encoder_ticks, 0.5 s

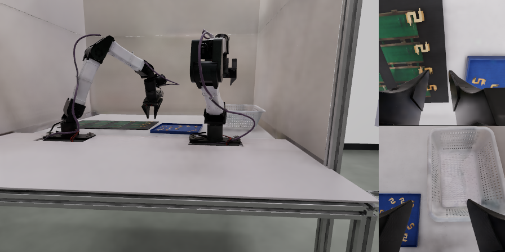R joints -11 34 47 -38 -6 -2, 233 -332 236, 90 -7 -43, -8 -100 0, 94. L joints -45 114 87 -45 -17 -37, 315 30 55, 41 0 -91, -9 -100 -4, 37. Camera -890 -273 226, 98 8 -18, 8 -100 0
1927,2435,2585,1614,1985,2023,94,1532,3342,3033,1534,1856,1628,37

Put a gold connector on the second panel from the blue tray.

1927,2435,2585,1614,1985,2023,94,1432,3396,3105,1496,1839,1524,36
